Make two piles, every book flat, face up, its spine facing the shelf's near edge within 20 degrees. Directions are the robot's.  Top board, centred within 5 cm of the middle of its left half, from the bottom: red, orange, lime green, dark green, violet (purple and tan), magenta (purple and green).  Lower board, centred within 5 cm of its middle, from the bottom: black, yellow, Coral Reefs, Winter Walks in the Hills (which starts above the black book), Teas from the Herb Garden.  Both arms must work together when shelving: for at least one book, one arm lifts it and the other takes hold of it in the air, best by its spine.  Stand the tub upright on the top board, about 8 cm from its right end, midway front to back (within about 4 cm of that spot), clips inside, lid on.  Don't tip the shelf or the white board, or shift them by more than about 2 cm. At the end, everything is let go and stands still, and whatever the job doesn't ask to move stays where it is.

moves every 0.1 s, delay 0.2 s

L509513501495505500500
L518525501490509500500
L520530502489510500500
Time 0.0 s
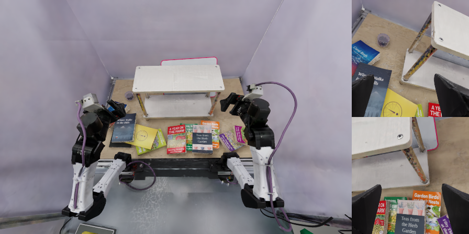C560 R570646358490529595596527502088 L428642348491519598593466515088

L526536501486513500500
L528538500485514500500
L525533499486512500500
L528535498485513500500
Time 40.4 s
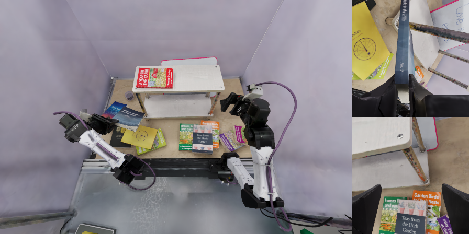C560 R570646358490529595596527502088 L424668341522565573539426555015

L509503499487499511490
R497506497495500503500 L515500500490502511490
R493513495489500507500 L514499501493500512490
R491516494487501509500 L510499504496500513490
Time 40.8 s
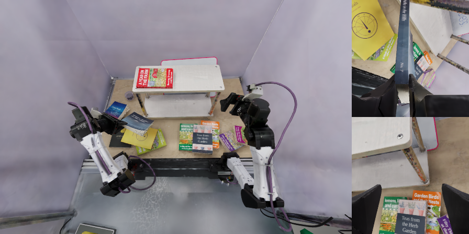C560 R570646358490529595596527502088 L437668336529576559546435561015

R489519492483501511500 L513498504499502512490
R487520489482501513500 L513496507502502512490
R489516488483502512500 L509496512505501512490
R486518486481502513495 L513493512508505512490
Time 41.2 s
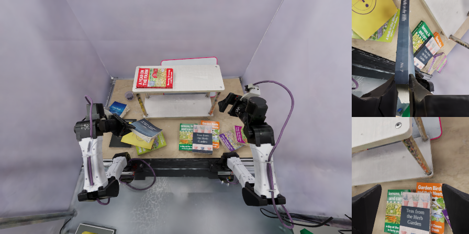C560 R568651357488539591595532498088 L447668330535581547555442560015

R483520485479502515495 L514491515511507511490
R480522483476502516494 L516489517514511511490
R479524482474503517500 L520489519515514510490
R477524480473503517500 L519490524517514510490
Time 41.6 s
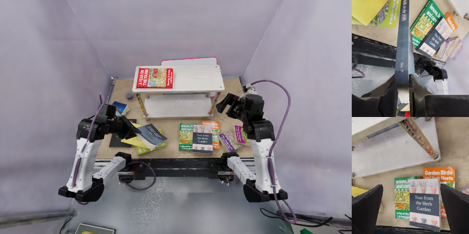C560 R564657354484555582590543489083 L457667323541584536569446548015

R477522479473503517500 L519489527519515509490
R477521478473503517500 L519489529521516508490
R477519477474504517500 L520488531524518507490
R476517477474504517495 L522489532526520506490
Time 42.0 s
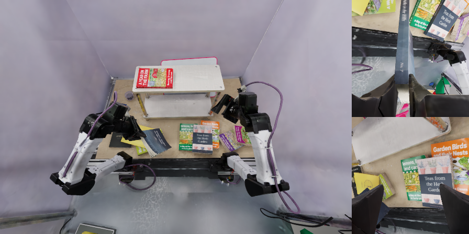C560 R558664351477571567583550476081 L464667319544586526581450531015

R475516476473504517495 L523490532527521505490
R474516476472504516495 L525491533528521505490
R474516476471504516500 L526491534529521504490
R473515475471503516500 L527491534530521504490
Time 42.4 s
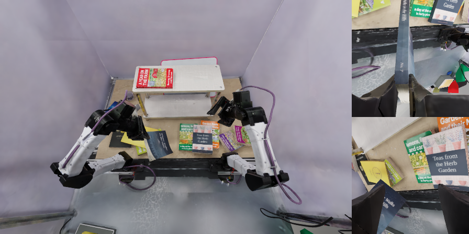C560 R553669348469580552576554463077 L468667317546587520587452510015

R474515475471504516500 L527492535531521503490
R474516474470504515500 L528493535531521503490
R474517472468504515500 L528493534531521502490
R474516473467503515494 L529493534531521501490
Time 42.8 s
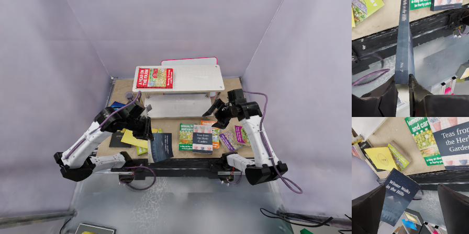C560 R545674344458585532566553447075 L474668316546587515588457480015

R474515473467504515494 L531494533531522501490
R474512473467503515494 L531495533530522500490
R474510472467504514500 L531495532530522500490
R474508474467503514500 L531497532530522499490
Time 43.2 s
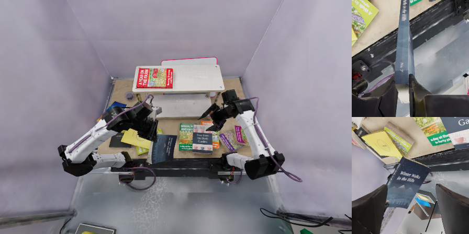C560 R539678340449585514559547435070 L478670315547588511582462456015

R474507475467504514500 L532498530530523499490
R474505478466504514500 L531500529529523500490
R474503480467504514500 L531502528529523500490
R473500484467504514500 L529506528528522501490
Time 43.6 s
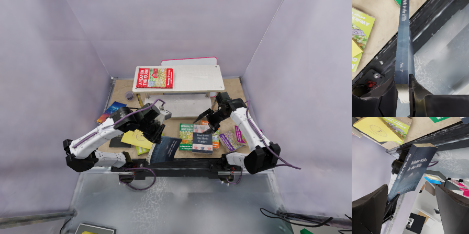C560 R532682336440579494553535423068 L482672314546588507568470433015

R473498486467503514500 L528508527528523501490
R480496489474503511500 L525505529525515499490
R482494490475503511500 L521502530522508497490
R484493491477503510500 L518499532520502496490
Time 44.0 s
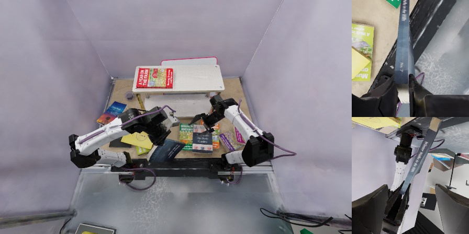C560 R524685334431567475549518414068 L487676313544590502547479414015

R484493490476503509500 L516498531519499496490
R488495491480502507500 L516498530518498496490
R489494491481502506500 L516499530517497496490
R490493492481502506500 L515499528516497496490
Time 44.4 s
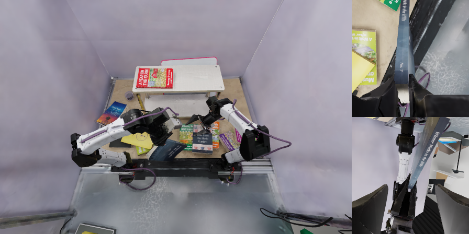C560 R520685333426559468546510412068 L487676313544590503543482411015

R489494492480502506500 L513499525514496497490
R489495493479502506500 L511499522511496497490
R490495493480502506500 L508497517509496497490
R493494492483502505500 L506497513507497498490
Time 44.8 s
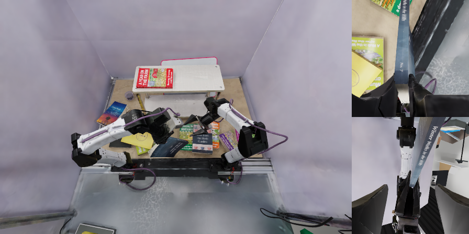C560 R518684334423553464546505411068 L489676317546588509542488410015

R496494492485502503500 L502497509504497499490
R498493492488501502500 L500498505
R499494492488501501500
R499494492489501501500
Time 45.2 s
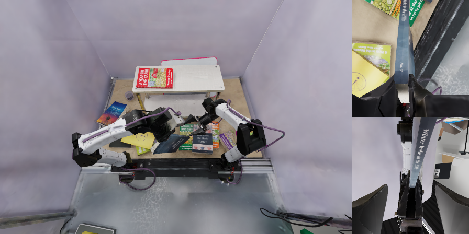C560 R515685334421548461545502411068 L491676320547587517544493411015

R499494492489501501500
R500495492490501501500
R500497493491501500500
R501499495494500499500
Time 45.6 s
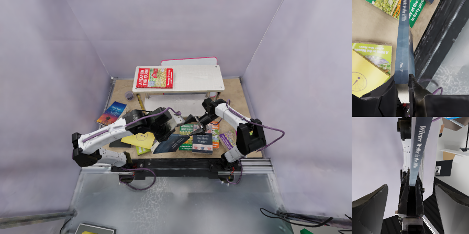C560 R515684334421546460545499410068 L491676320547587517544493411015

R500500498497500499500
hold
hold
hold
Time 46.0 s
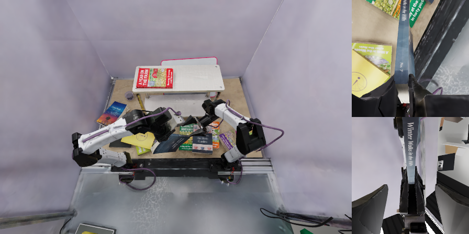C560 R515683332420543457544492411068 L491676320547587517544493411015

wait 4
R492504497
R484509493
R479512490
R479511492
R481506498504502501500
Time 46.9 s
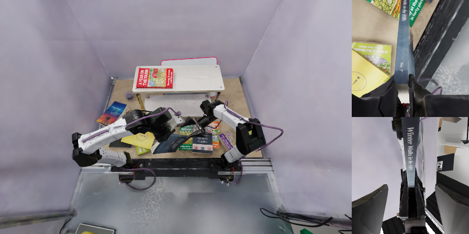C560 R513685330422543455546490411068 L491676320547587516544493411015

R487502503504503502500
R489502504504503502500
R491502502504502501500
R491502500504501501500
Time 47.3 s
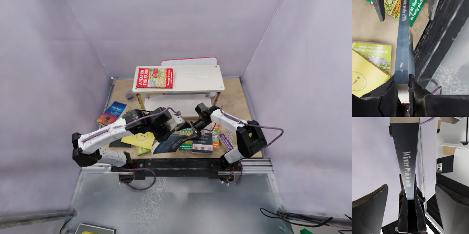C560 R507688327422544455545489411068 L491676320547587516544493411015

R491502499504501501500
R492503500504502501500
R492504499504502501500
R493502501505502501500
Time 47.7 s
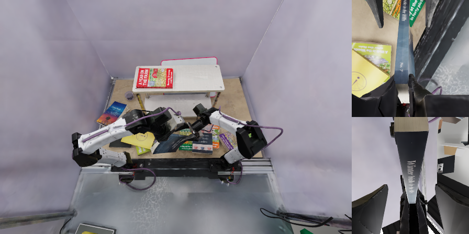C560 R505689326422543455546489412068 L491676320547587516544493411015

R495501503505502501500
R498500504505502501500
R499500504505502500476
R500500503505501500476
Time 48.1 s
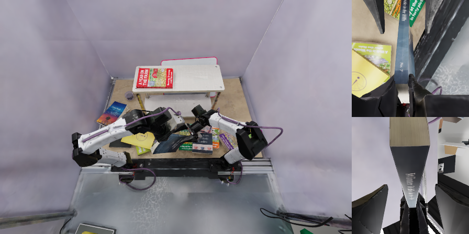C560 R503690325422543455545489411068 L491676320547587516544493411015

R500500502505501500482
R500500502504501500500
R500501502503501500500
R500502501
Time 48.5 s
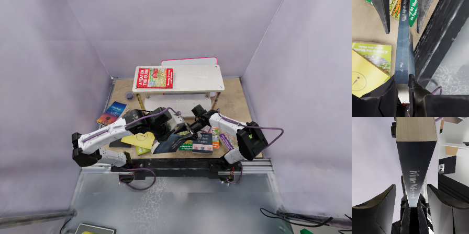C560 R503690326421543456545491411044 L491676320547587516544493411015

R500502501
R500501500500500499478
R500500500500500500478
R500500500500500500484
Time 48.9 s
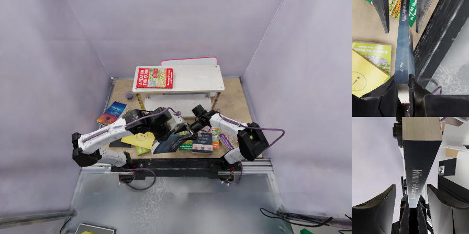C560 R503690326421545458544493410038 L491676320547587516544493411015

hold
hold
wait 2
R500499500500499500478
R500500500500499500478
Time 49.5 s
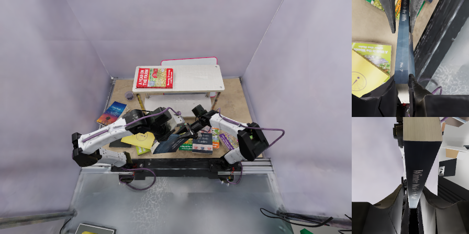C560 R503690326421545458544493410022 L491676320547587516544493411015

R500499501500500500486
R500499500500500500486
R500499500500500500486
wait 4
L501500499500500499514
L501500499500500499506
L501500499500500499505
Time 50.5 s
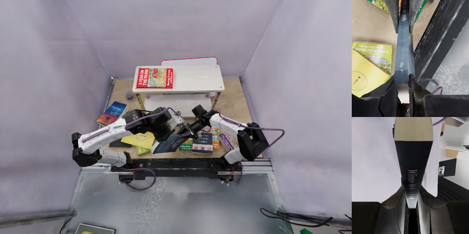C560 R503690326421545458544493410015 L491676320547587517544493411015

R499496500
R499495501499499503490 L498502501
R499495501500499503490 L498502501
R499495501500499503490 L498502501
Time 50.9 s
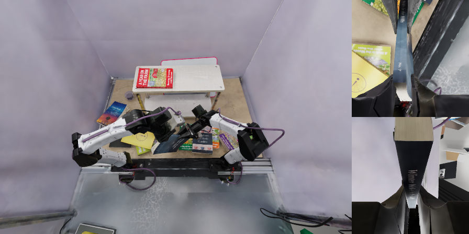C560 R503692326422547458543492410015 L492675320548586516544492410021

R498495500500499503490 L497502500500500501519
R498495500500499503490 L497503500500500502519
R498495500500499503490 L497503500500500502515
R499495501500499503490 L497504500
R499495501500499503490 L497504500
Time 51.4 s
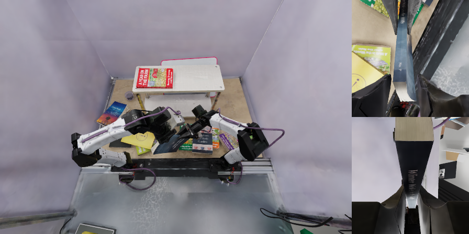C560 R503692326422547458544492410015 L492675320549586516544492410040

R499495500 L497504500
R499496499 L497504500
R499497498 L490491498
L482478495
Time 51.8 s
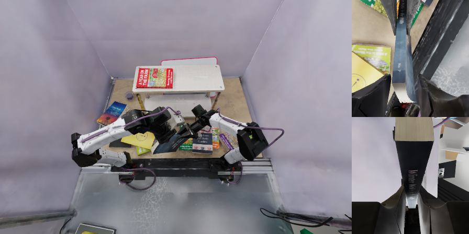C560 R503691326422546457544492411015 L492675320549586516544492410040

L479471494
L470474501501498503500
L460488508501495506500
L459499510501495508500
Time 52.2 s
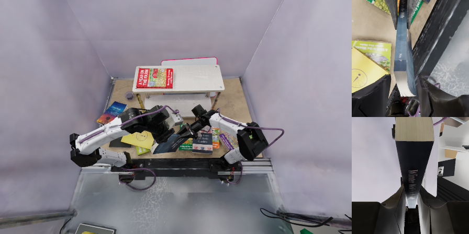C560 R503690326422545457545493411015 L489670319549586516544492411040

R500497499505499499490 L458507513501495509507
R499494499509497498490 L459513514501495509507
R498491498514496497490 L456520518501494511506
R499494498513496496490 L465518513500496510500
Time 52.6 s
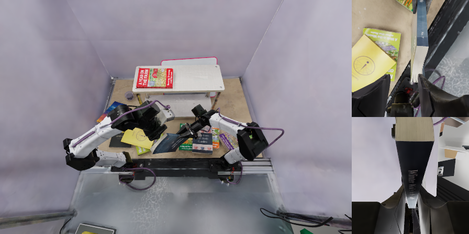C560 R503690326422545457545494411015 L479668323544587521551495414043

R501498496515496494490 L466518512501497509505
R503500496516497492490 L465519513501497509500
R503499497519496491490 L458522516501495510500
R503499498516497492490 L468515513501497508500
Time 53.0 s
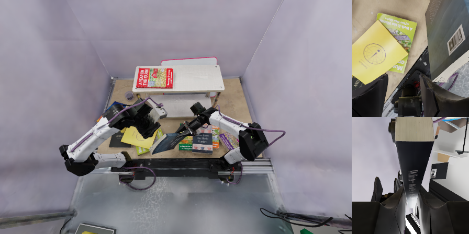C560 R501686325423548458550504413015 L467674329535590525558500419050

R505499499517497492490 L469515512501498509500
R506502499517497491490 L468517513501498509500
R506501498520496491490 L460522516501495511500
R505500499517497492490 L468516514502496508500
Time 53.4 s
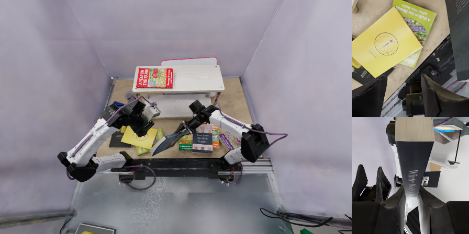C560 R501683325426554461554513417015 L458677332528592528563505422050

R506499500518497492490 L470514515503497508508
R507500501519497491490 L469515517503497508508
R508499501521496491490 L462519520503495509506
R508500501518497492490 L469515516502497507500
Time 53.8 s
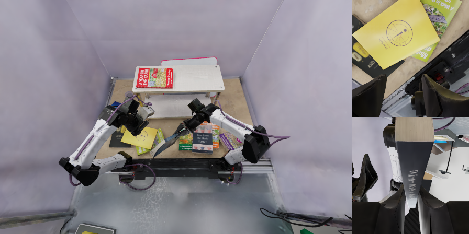C560 R500681324429561464558522421015 L448683336519593530568510427055

R508500502519497492490 L470514516503498507505
R509500502519498491490 L469514518504498508505
R509499503521497491490 L462518520504495509500
R509499504519498492490 L470514516503497508500
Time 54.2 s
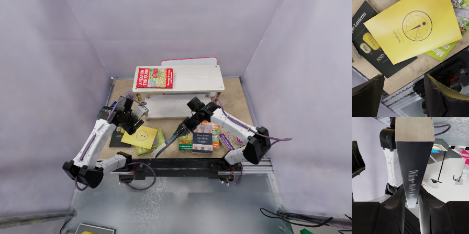C560 R501679323433567469563530428015 L437688340510594532573515433060

R510499505520498492490 L469514519503497508505
R510499506521498492490 L468514521503497508505
R510498506522497491490 L461519523503495509500
R509498507520498492490 L469516519501496508500
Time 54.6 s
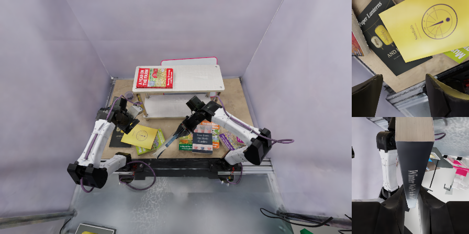C560 R501677322436572474567536435015 L428692344502593535576522438065

R510497508521498492490 L471516523502497508505
R511498508521498492490 L471516527503497509505
R512496508523497491490 L465520530503494510500
R511497509521498493490 L471517524502495509500
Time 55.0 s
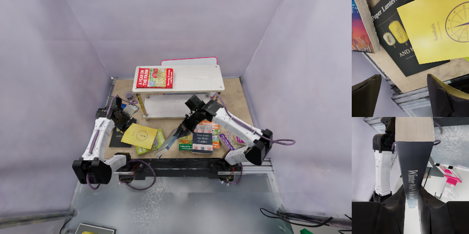C560 R502675321440578481572542445015 L418697350493593537578528444071

R512496510522498493490 L475516529503496510500
R513496511523499492490 L477517534503496510500
R513494512525498492490 L474521539503494512500
R511494513522499493490 L478518530502494510500
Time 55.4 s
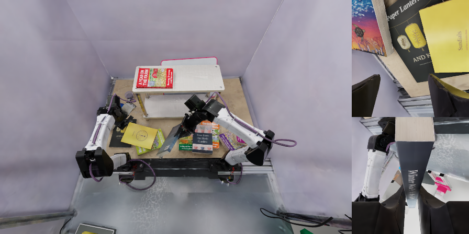C560 R503673321443581486576546454015 L411702356485591537578534448071

R512494514522499493490 L484517532503494511500
R513495515523499492490 L490516535505494511500
R513493515525498492490 L493520542505494512500
R512495515522500493490 L496517535504495510500
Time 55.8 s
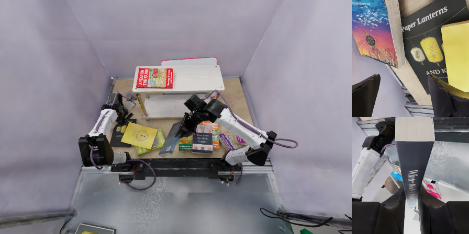C560 R504670320446584493580549464015 L406708365475590537577541452071

R512494517523500493490 L500514537506495510500
R513493517524500493490 L502510541508494511500
R513490518527499493490 L505512548509494513500
R511491518524500495490 L504508542508494511500
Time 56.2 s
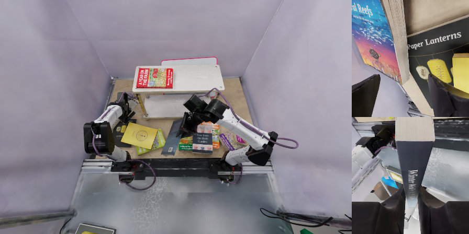C560 R506668320449586501584549476015 L406717374465587535574549454071

R514488521527499494490 L501500530508495508500
R515485522530498493490 L497491518507495505500
R516480523535497492490 L497487513507496503500
R517478524537496492490 L498489511505498502500
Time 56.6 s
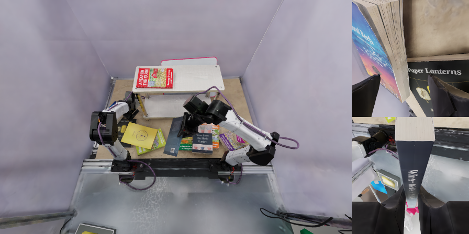C560 R507665319451587509586549489015 L407722382458583536571555457071

R518478527538497491490 L499491510504498502500
R520478530539498491490 L499492509504499502500
R520476532540498491490 L500493508503499502500
R520474534541498491490 L500496505
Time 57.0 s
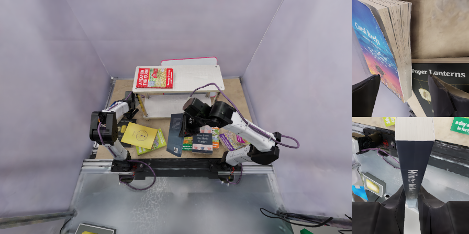C560 R509661318453586521588547509015 L407721383456582538572557459071

R520471535541499492490 L501499502
R520468537542499492490
R520465538542500492490 L501503499
R520462538542500492490 L501503498
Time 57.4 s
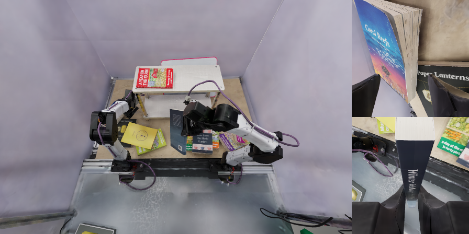C560 R511657319454581535588537531015 L406719385455580540571559462071

R520459539543501492490 L500502498
R520458540543502492490
R522456540543503492490
R523452540543504492490
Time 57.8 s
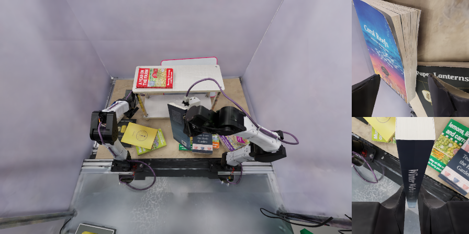C560 R513650321453574548584521550015 L407719385455580539571559461071

R524448540542505492490
R525444540542505491490
R527444541542507490490
R528445540542508488490
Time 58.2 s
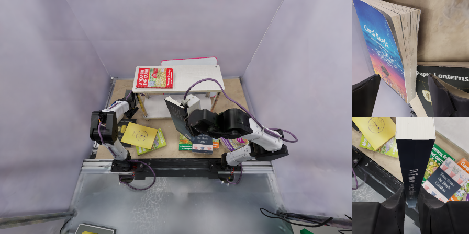C560 R516641324450561561577498564015 L407719385455580539571559461071

R528448539541509485490
R528448538539510485490
R525456535533513489490
R525460534530514488490
